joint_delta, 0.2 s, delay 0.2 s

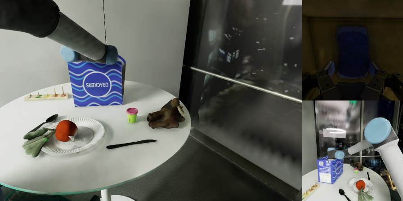R joints -171 -60 86 -116 -90 -25, 633 240 34, 0 0 -100, 57 -82 0, 69. Camera -57 -370 438, 84 33 -43, 39 -92 5

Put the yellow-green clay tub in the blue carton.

R478438395667500478499
